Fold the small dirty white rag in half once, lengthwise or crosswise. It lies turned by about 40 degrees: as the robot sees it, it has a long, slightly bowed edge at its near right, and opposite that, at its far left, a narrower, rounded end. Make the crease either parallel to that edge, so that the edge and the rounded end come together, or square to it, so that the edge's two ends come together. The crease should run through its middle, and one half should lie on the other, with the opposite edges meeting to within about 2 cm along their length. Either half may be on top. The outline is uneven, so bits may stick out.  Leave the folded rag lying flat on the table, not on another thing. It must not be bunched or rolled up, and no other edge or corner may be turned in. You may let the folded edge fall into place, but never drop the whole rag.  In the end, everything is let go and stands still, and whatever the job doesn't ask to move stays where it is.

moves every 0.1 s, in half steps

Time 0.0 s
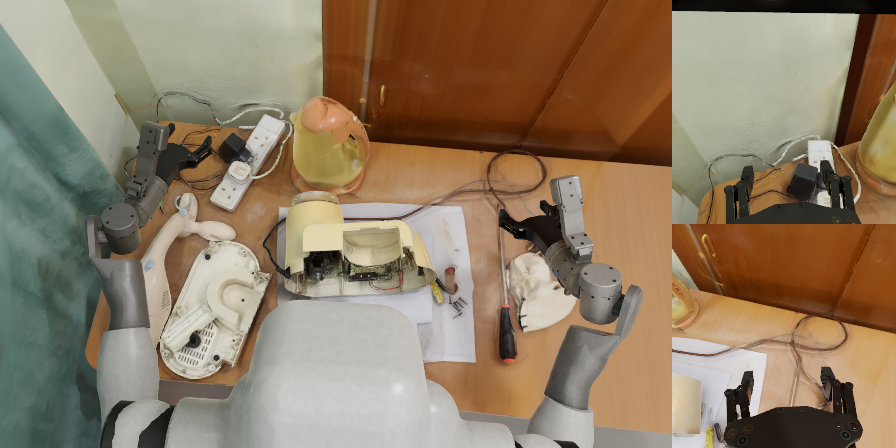C568 R591763361484559579598499521072e579753237 L432765404533529590593503464072e420755265

R507524495498514500500
R514546488496530499500
R511558482492534501491
R507554483492534503491
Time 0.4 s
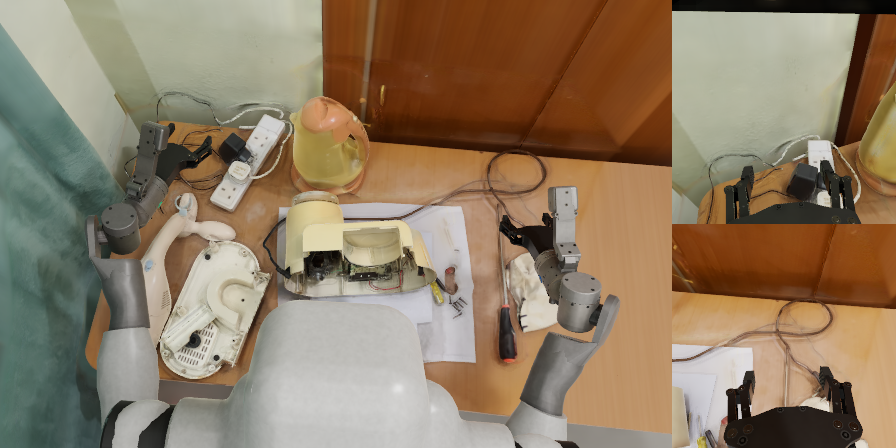C568 R595772359501562579600499500067e568756236 L432765404533529590593503464072e420755265

R510552484492534503490
R506550485492534503494
R508548487492534503492
R506546489492534503494e437498514
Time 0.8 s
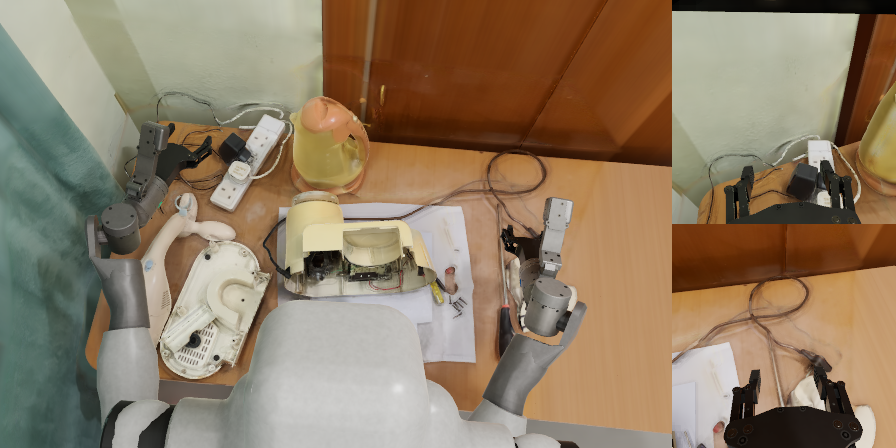C568 R598782355520566573597499475057e552757237 L432765404533529590593503464072e420755265

R507544491491534506492e446496519
R505542491491532506495
R505538493491534508492
R505538491491534508495
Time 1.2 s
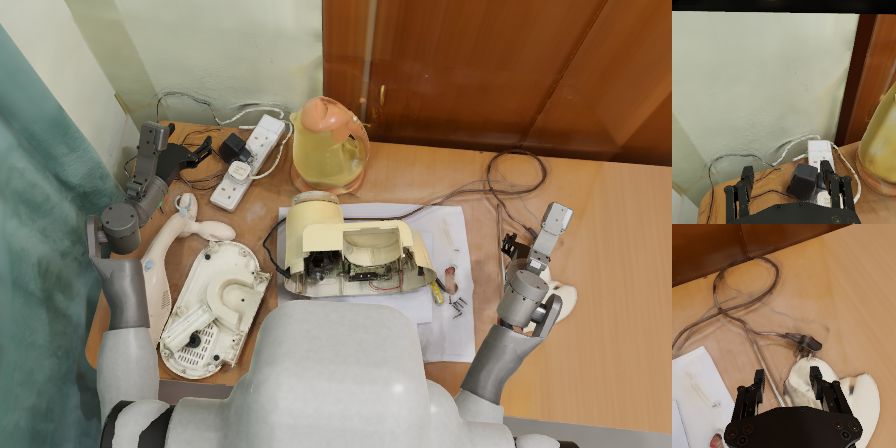C568 R601790353534572561587500451048e545756241 L432765404533529590593503464072e420755265

R505536493491532506492
R505534493489532506495
R505530495489534508492
R506526499491532509495
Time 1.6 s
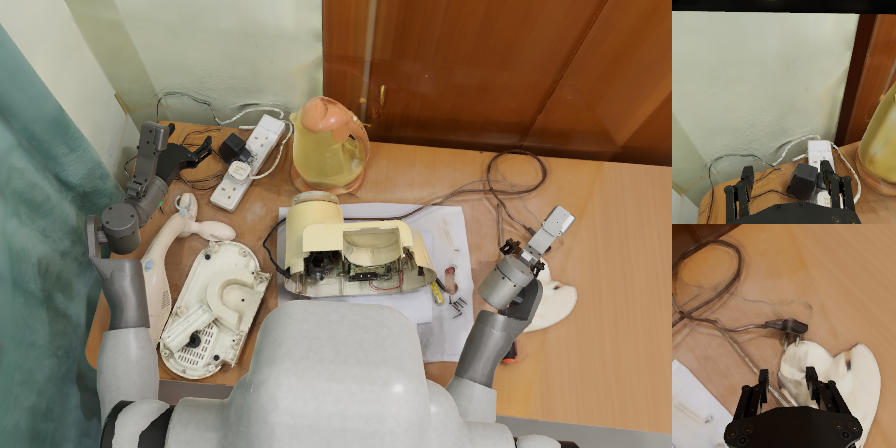C568 R602798350544578545572499431039e545756246 L432765404533529590593503464072e420755265

R502516502497518505500
R502512502497516505494
R501514496495520507495e510500523
R502512500495518507500
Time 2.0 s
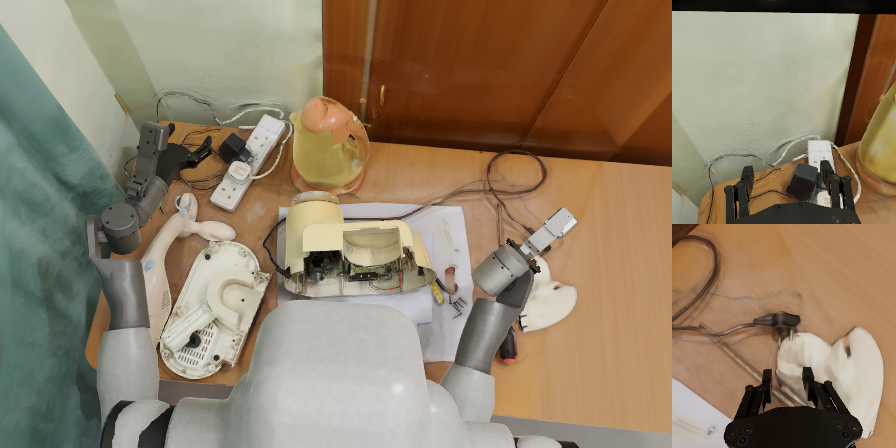C568 R603801349546581536562500421033e546756251 L432765404533529590593503464072e420755265

R504508501496512503500
R502508502497514505495
R502510498497518507495e509500521
R504510499497520509500e510498525
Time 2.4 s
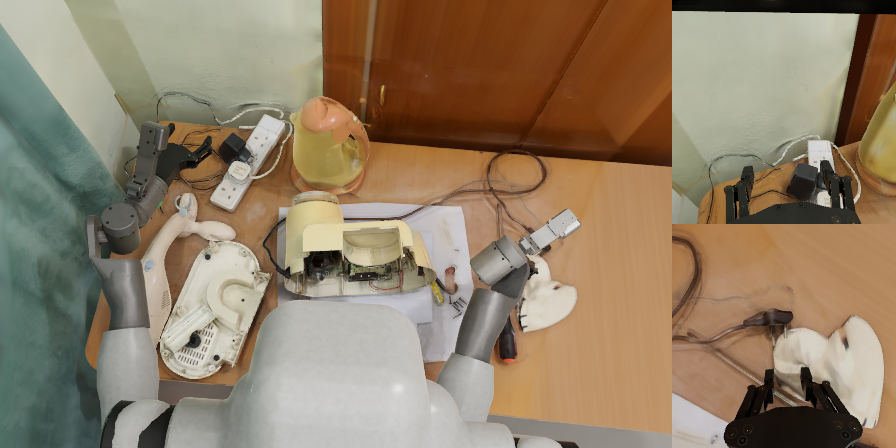C568 R603803349546584528552500415029e546756255 L432765404533529590593503464072e420755265

R506508499497516507500
R504502501498508502500
hold
hold
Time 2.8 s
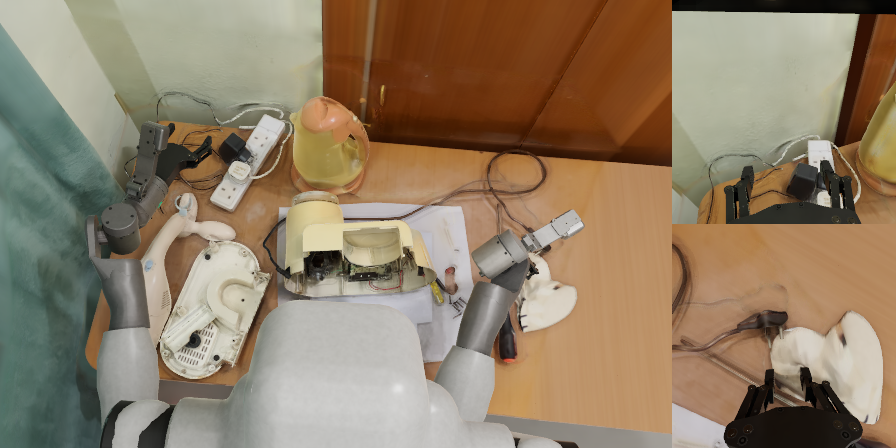C568 R604803349546585525548500412028e546756257 L432765404533529590593503464072e420755265

hold
R501504504
R501508506498500502500
R501510508
R503508508498502502500e525502504
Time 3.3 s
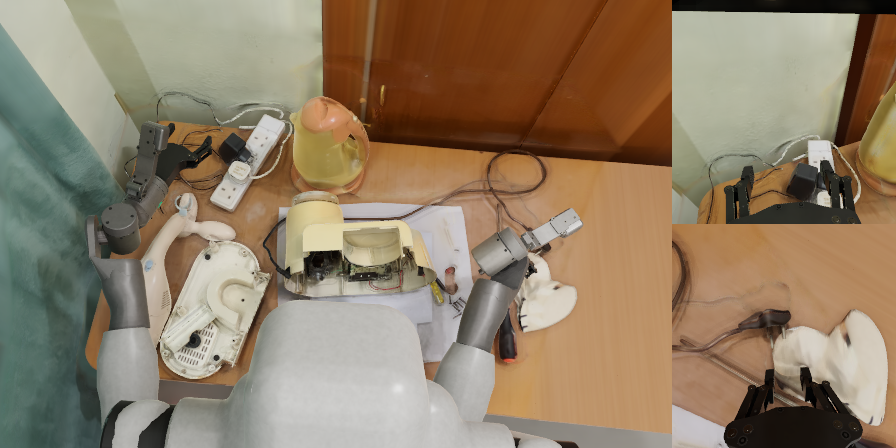C568 R604805350545586524547500412028e547756259 L432765404533529590593503464072e420755265

R503510508e529502503
R507506507498500500500
R503508508
R505508507498502502500
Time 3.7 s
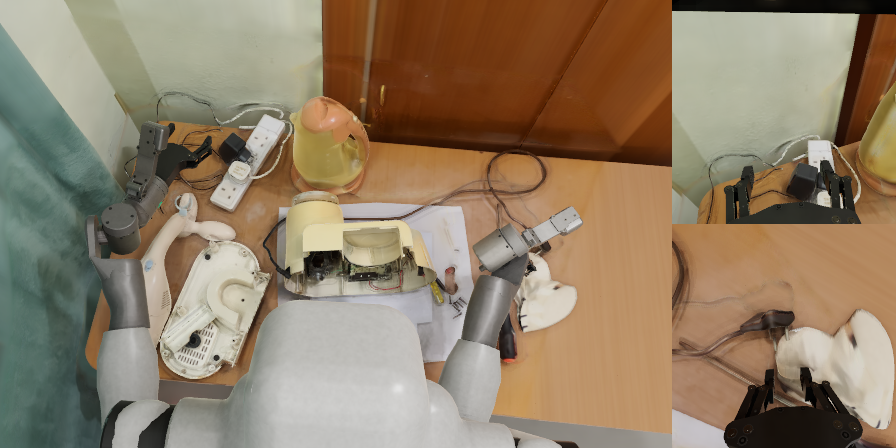C568 R604807351544587523547499412028e551756260 L432765404533529590593503464072e420755265

R505510507
R503508508500500502500e523500504
R503510506501500504500e527502502
R507510503
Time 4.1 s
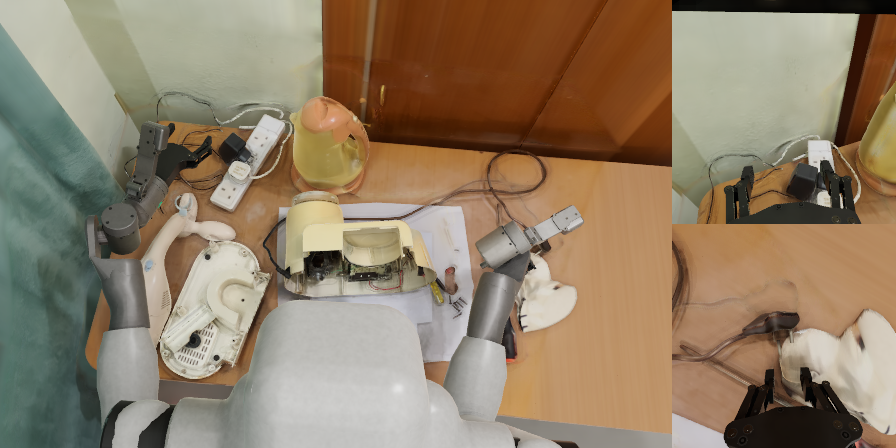C568 R604809352542588522546501411028e553756261 L432765404533529590593503464072e420755265

R505512503498502500500
R503510508498502502500
R503508506
R505508503498500502500
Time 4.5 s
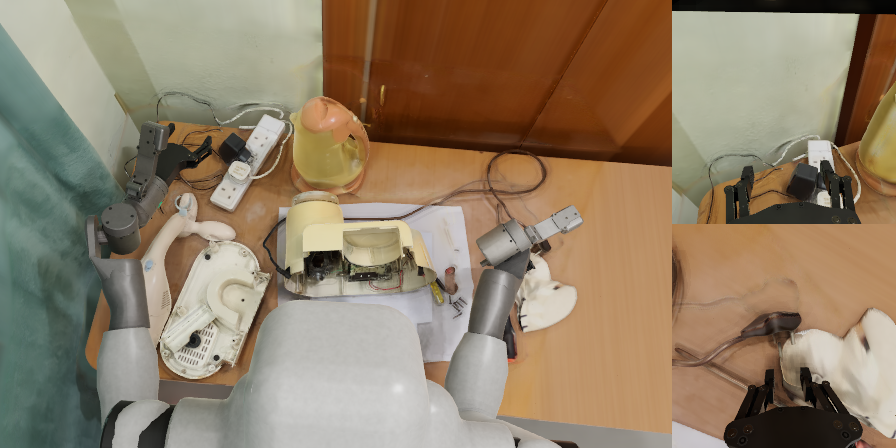C568 R605811353541589521545500411028e554755262 L432765404533529590593503464072e420755265

R505512503e519500503
R505510505498500502500e521500503
R506510501
R504510501498502502500
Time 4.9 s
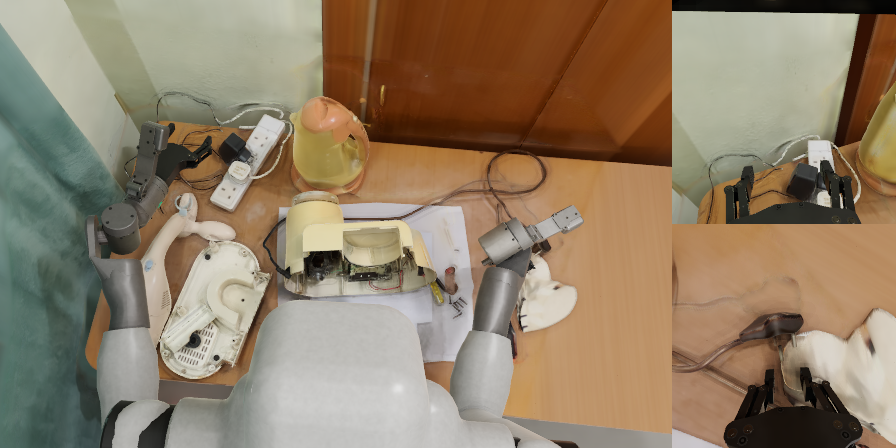C568 R605814353540590519545499411028e557755263 L432765404533529590593503464072e420755265

R502512502
R502512502
R502514500
R502510500
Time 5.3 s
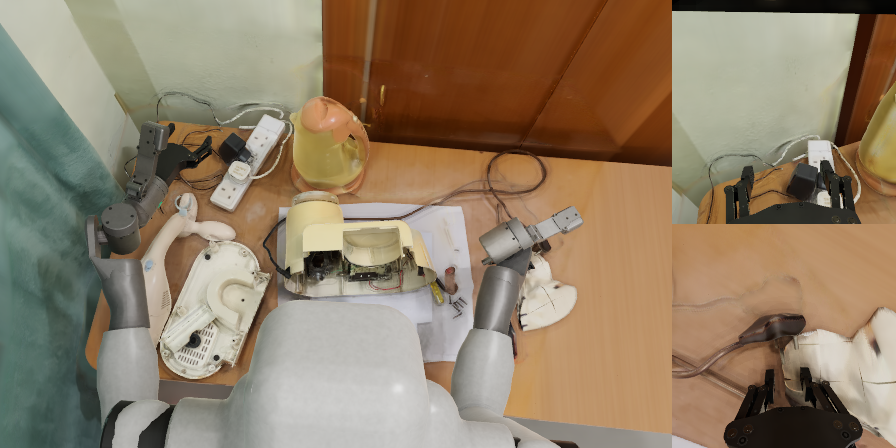C568 R605815354539590519544500410028e558755264 L432765404533529590593503464072e420755265

R502510500e517500495
R502514500e519500495
R500500500500500500500
R500500500
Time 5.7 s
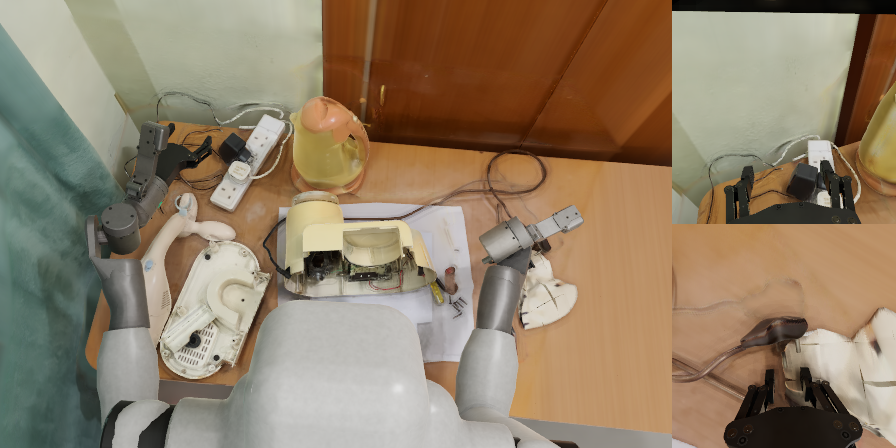C568 R606815355540590520544500410028e560755264 L432765404533529590593503464072e420755265

hold
hold
R500502498500500500472
R500502498500500500472
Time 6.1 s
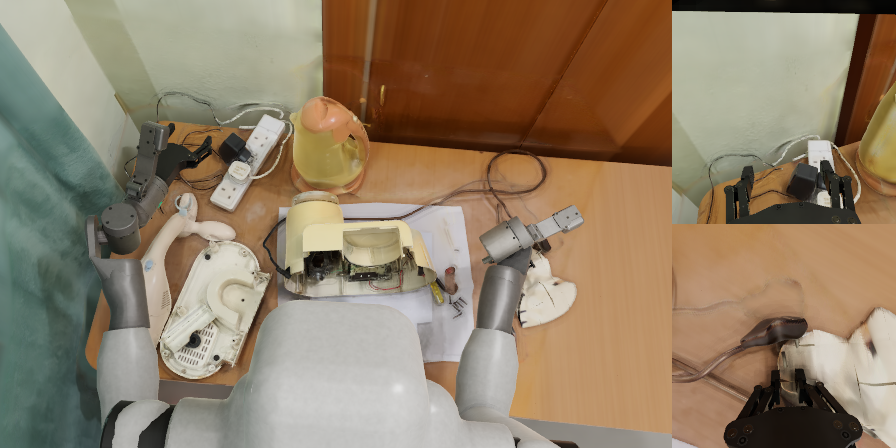C568 R606815355540590520544500410013e560755264 L432765404533529590593503464072e420755265

R500502500500500500484
R500502500500500500490
R500500500500500500490
R500500500500500500490
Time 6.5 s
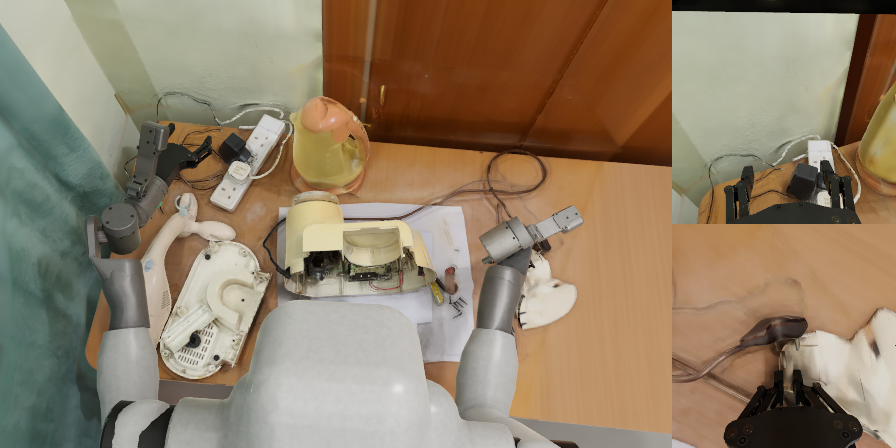C568 R606816355539590519544500410010e560755264 L432765404533529590593503464072e420755265

hold
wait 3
R506494487
R514486473500498500490
R519464467504498501490
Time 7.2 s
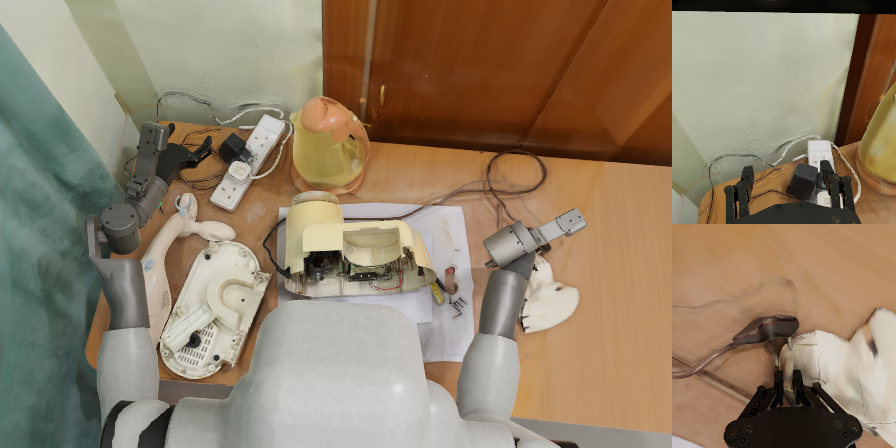C568 R607813352538590521545501411010e560756261 L432765404533529590593503464072e420755265

R519446467509500503490
R523438464515502508490
R522442460522502511490
R530454447524502510490
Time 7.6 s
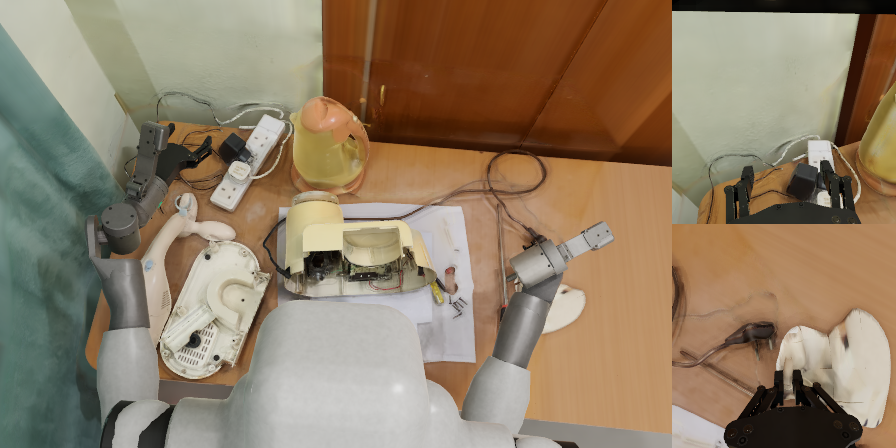C568 R611802345533589532545516412010e559757251 L432765404533529590593503464072e420755265

R529464441524500510490
R536478431522502511490e528496400
R539488429522502511490e541486388
R542506424519502507490
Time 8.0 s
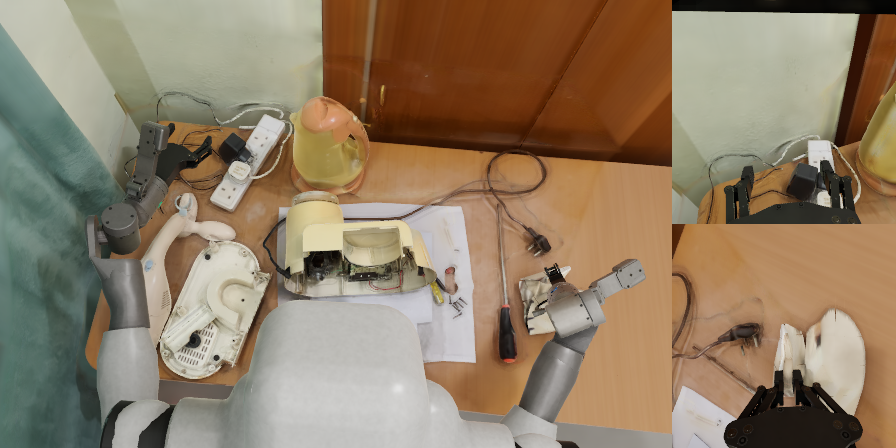C568 R616798334524584548542536417010e564756232 L432765404533529590593503464072e420755265

R539518425519502507490
R532528432515502508490e520470410
R529528443511502506490e523470427
R521528454507500505491
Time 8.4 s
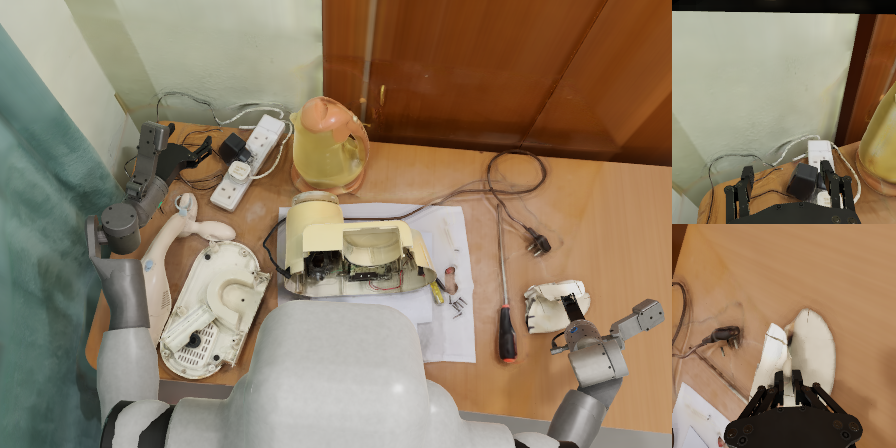C568 R622801324520579559540548422010e566751216 L432765404533529590593503464072e420755265

R514518471
R511518480500500502491
R510518484
R509522480500502500491e513486478
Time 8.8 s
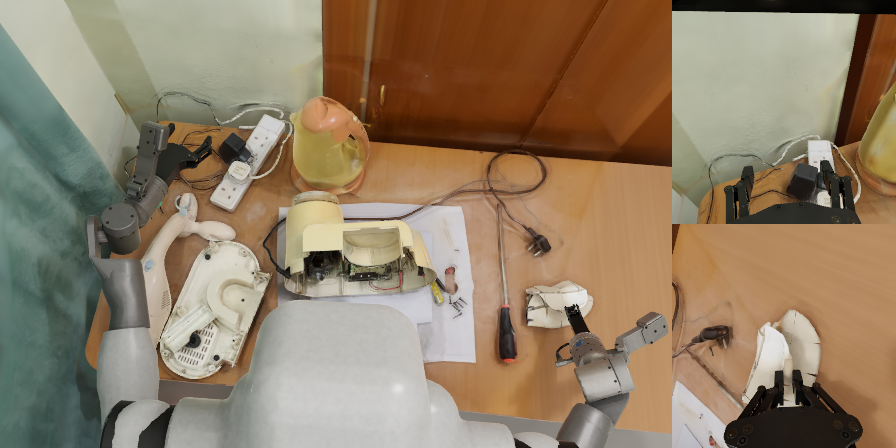C568 R623805320519578560539550423010e567749213 L432765404533529590593503464072e420755265

R508518485502502500491e513488480
R504516487
R504516487500498502491
R504514489
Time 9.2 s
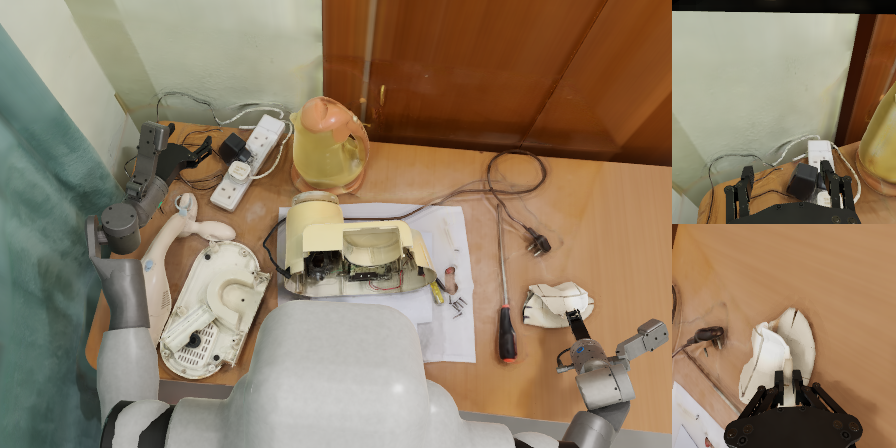C568 R624807319518576562539552424010e569747210 L432765404533529590593503464072e420755265

R506516487
R506512489
R504510489
R503506491
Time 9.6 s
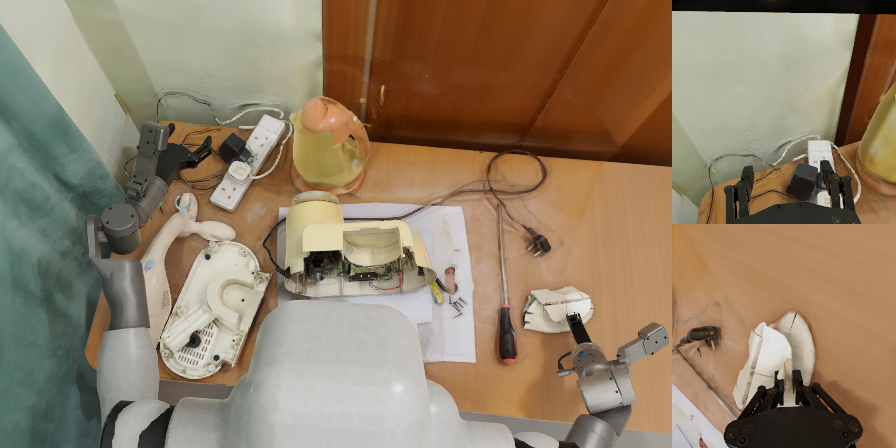C568 R625808317518577562539552424010e569747209 L432765404533529590593503464072e420755265

R501502496
hold
hold
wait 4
R502508498
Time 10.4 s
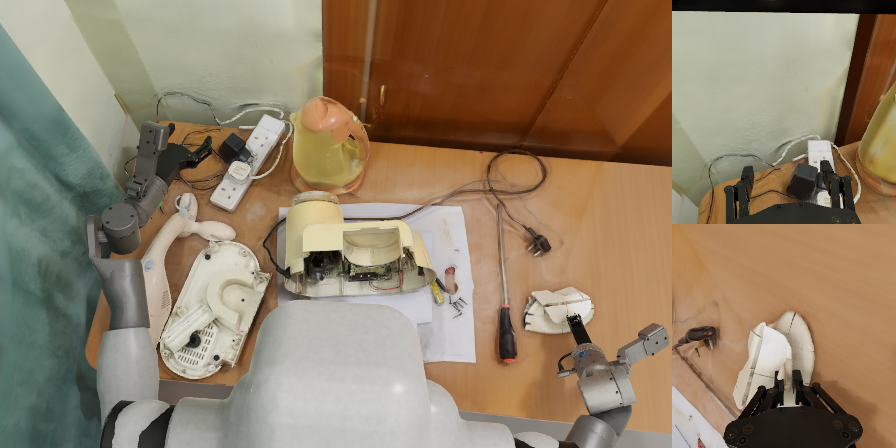C568 R625809317518577561539552424010e569747209 L432765404533529590593503464072e420755265

R501516496
R500514498502500502514
R498506500502500502511
R500502500500500500508
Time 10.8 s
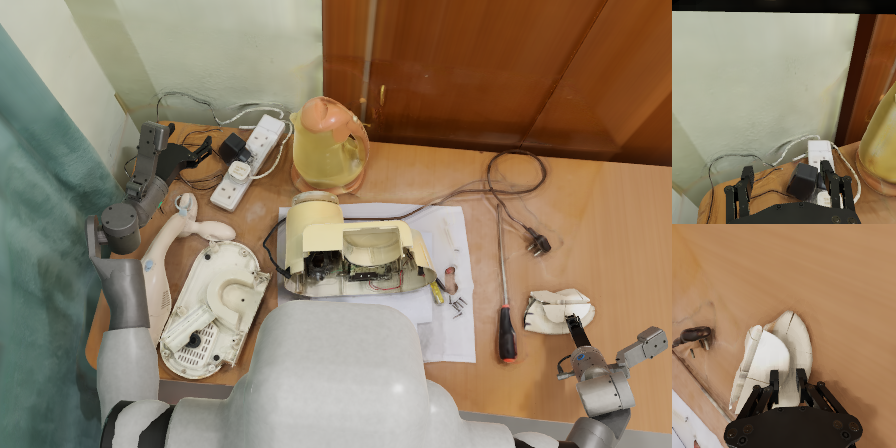C568 R625811316518577562538552424019e569746209 L432765404533529590593503464072e420755265

hold
hold
hold
R500496500500500500516
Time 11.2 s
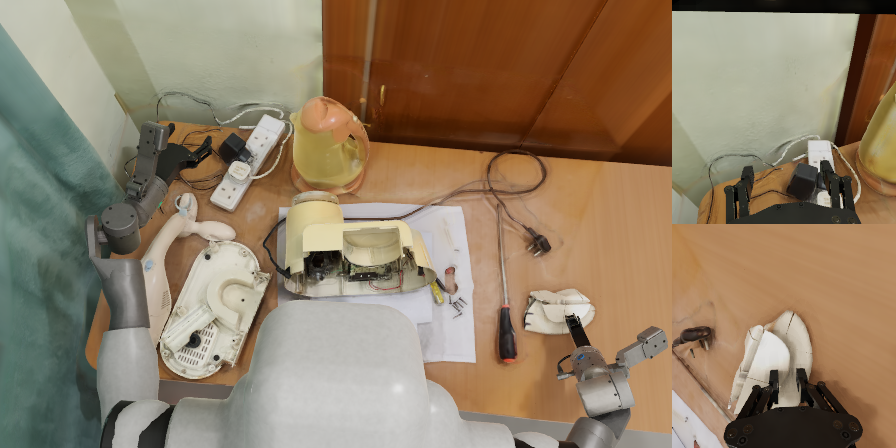C568 R625811316518577562538552424022e569746209 L432765404533529590593503464072e420755265

R502494498500500500516
R498474490500500500525
R497456482500500500517
R482438477500500500522
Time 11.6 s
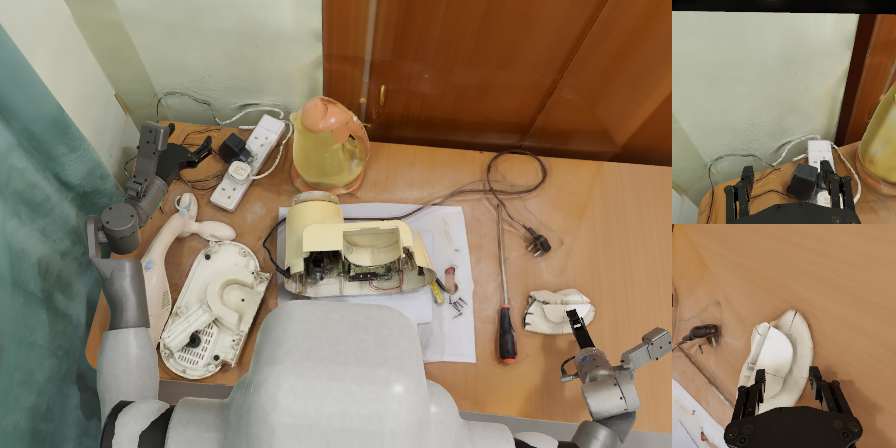C568 R624805314518577561538552424051e568745206 L432765404533529590593503464072e420755265

R465432471500500500514
R449434470502500500518
R442440465500502500512e469460444
R464466477500500500507e488468461
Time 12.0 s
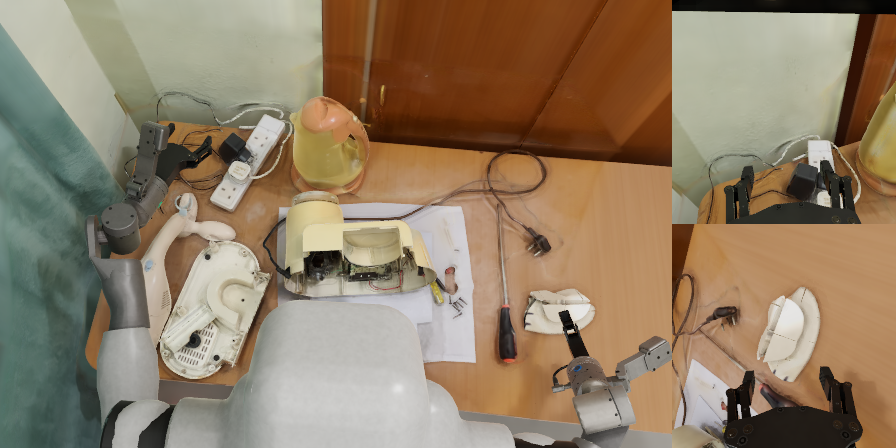C568 R615792308518577562538552424071e562741199 L432765404533529590593503464072e420755265

R486490490
hold
hold
hold
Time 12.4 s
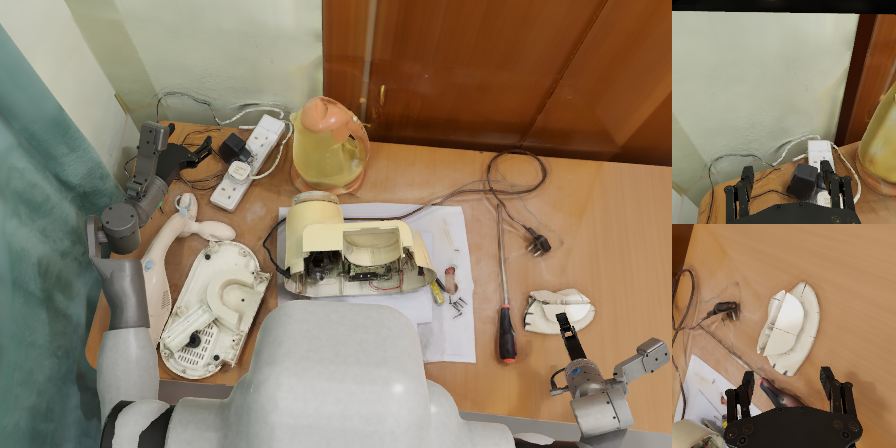C568 R614792308518577562538552424071e561739197 L432765404533529590593503464072e420755265

hold
hold
hold
hold
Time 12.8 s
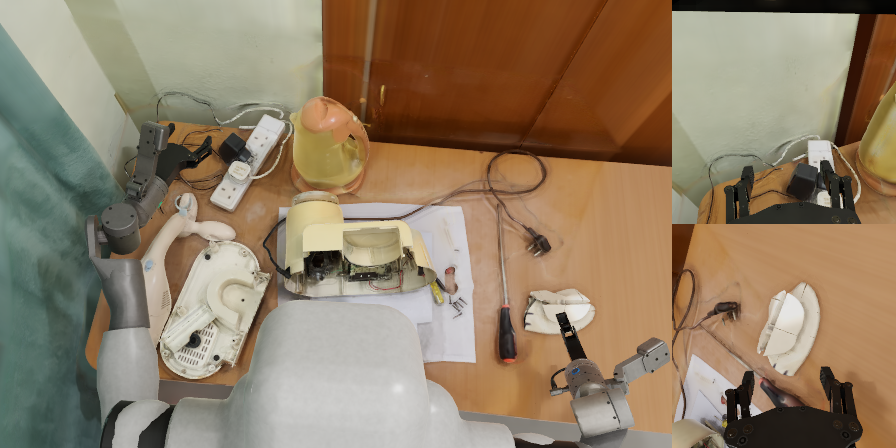C568 R614792308518577562538552424071e561739197 L432765404533529590593503464072e420755265

hold
hold
hold
hold
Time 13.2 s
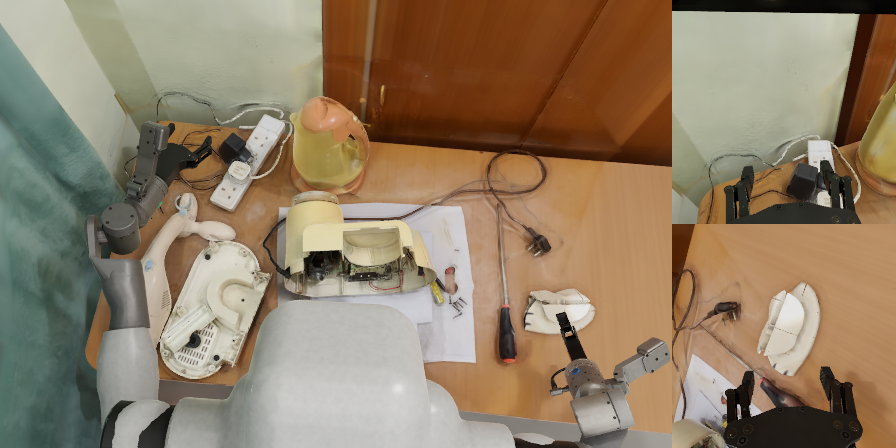C568 R614792308518577562538552424071e561739197 L432765404533529590593503464072e420755265

hold
hold
hold
hold
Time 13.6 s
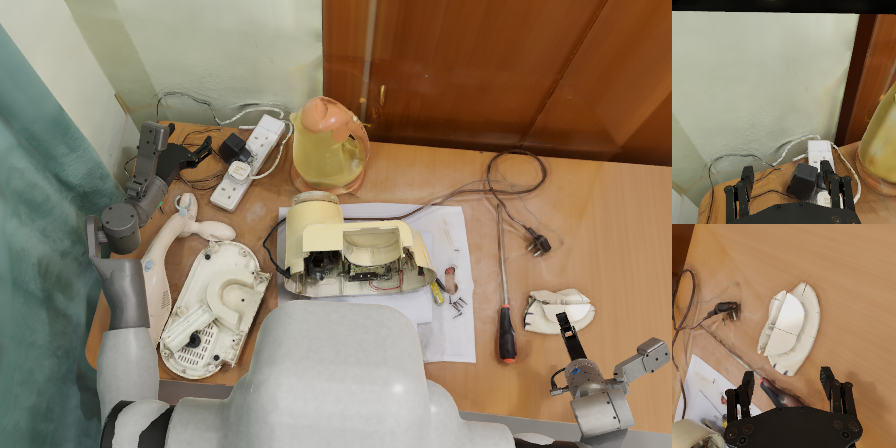C568 R614792308518577562538552424071e561739197 L432765404533529590593503464072e420755265

done
